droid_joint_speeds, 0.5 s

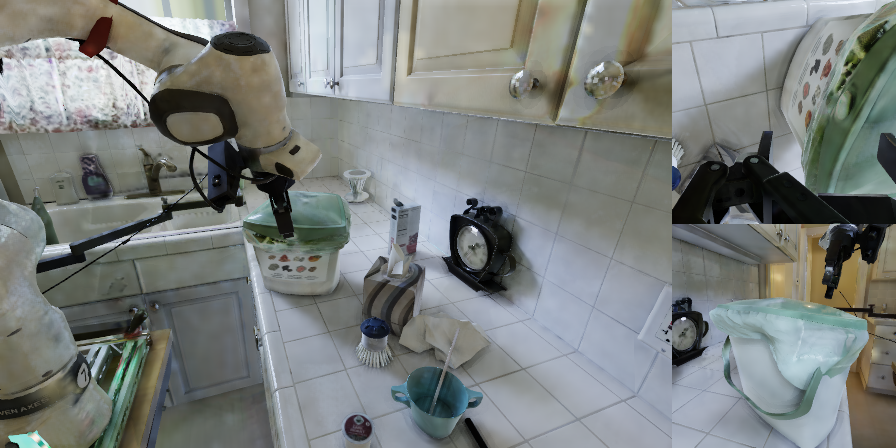R joints 13 -30 -7 -151 27 132 -6, 419 117 263, 17 42 -89, 4 90 43, 78. Camera 333 -498 520, 28 88 -40, 95 -30 0

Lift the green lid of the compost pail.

[0.23, 0.37, -0.29, 0.13, 0.80, -0.02, -0.45, 0.11]
